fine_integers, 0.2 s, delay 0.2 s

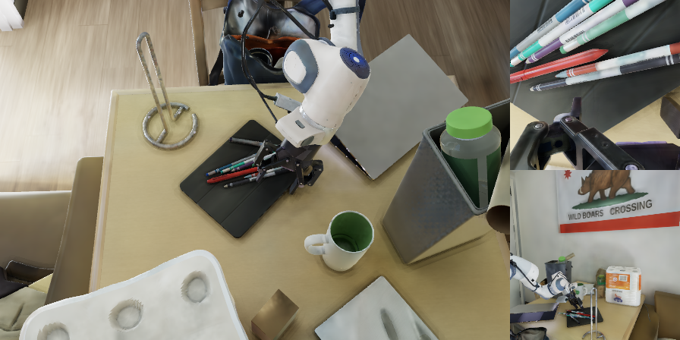R 828 94 26, 37 -35 -86, 8 93 -35, 78. Camera 1281 112 974, -45 -6 -89, -14 99 0
82847,9386,2621,121,27104,-5086,7790

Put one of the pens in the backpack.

83237,9456,1683,111,27041,-4843,7828
